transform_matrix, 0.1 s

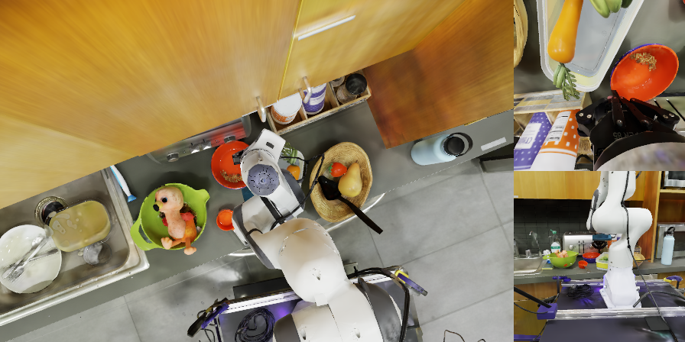R 528 76 73, 31 0 -95, -2 100 0, 0. Camera 406 91 1446, 4 -1 -100, -22 -98 0
matrix: -0.950 -0.024 0.311 0.528 -0.024 1.000 0.003 0.076 -0.311 -0.004 -0.951 0.073; gripper: 0.000

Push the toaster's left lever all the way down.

matrix: -0.951 -0.023 0.308 0.526 -0.023 1.000 0.003 0.075 -0.308 -0.004 -0.951 0.072
